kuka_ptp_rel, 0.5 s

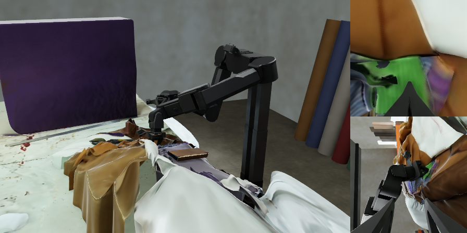R joints -16 0 -9 -102 -78 -31 70, 476 -113 189, 55 82 -14, -8 -11 -99, 44. L joints 75 -7 -108 54 96 62 -61, 575 133 61, 13 34 -93, 17 -93 -32, 0. Camera 1047 1677 831, -33 -88 -34, -94 35 0

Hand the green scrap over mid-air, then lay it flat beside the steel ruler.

R: GRIP(44.2)
L: PTP_REL {A1 0.18, A2 -0.54, A3 0.10, A4 0.34, A5 -0.03, A6 -0.43, A7 -0.27}
L: GRIP(34.0)
